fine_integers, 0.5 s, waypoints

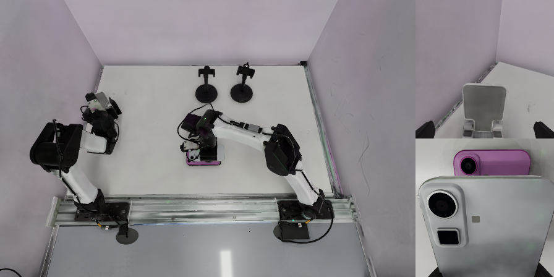R 225 -22 69, -2 0 -100, 100 -1 -2, 71. L 438 454 124, 88 45 -15, 46 -89 2, 95. Camera -150 -24 948, 45 1 -89, -1 -100 -1
22475,-2180,6917,-22192,-22053,259,7132,43836,45369,12434,-21162,-5267,-18309,9477

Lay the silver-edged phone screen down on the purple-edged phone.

22896,-471,5156,-22364,-21825,131,3019,46788,47010,8183,-21734,-4863,-17664,9500
